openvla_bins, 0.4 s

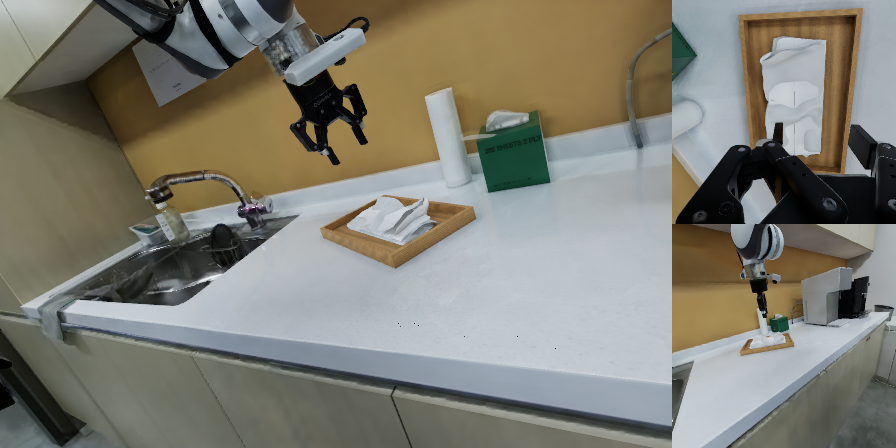R 24 -134 695, 51 78 37, -76 61 -24, 60. Camera 294, -34 -89 -31

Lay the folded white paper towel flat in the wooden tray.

128 129 128 128 128 128 183
